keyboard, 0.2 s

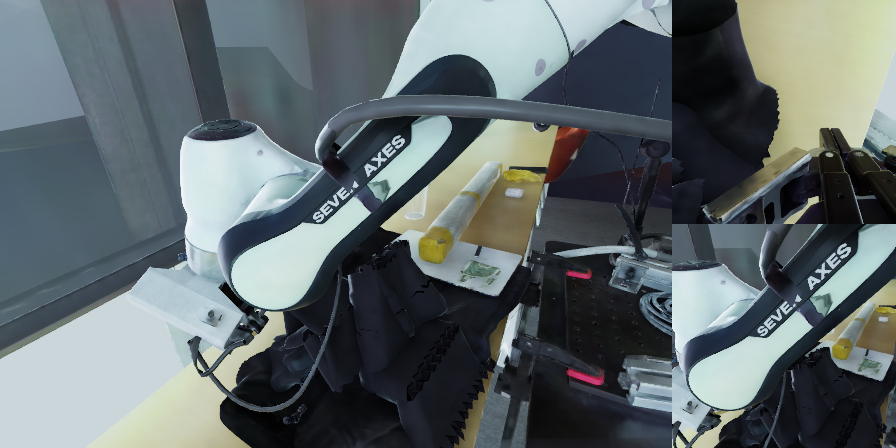R -204 365 393, -25 95 16, -90 -29 33, 4. Camera 444, -4 41 91, 100 9 0

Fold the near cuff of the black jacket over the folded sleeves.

> a1 f4 w2 e2 x4
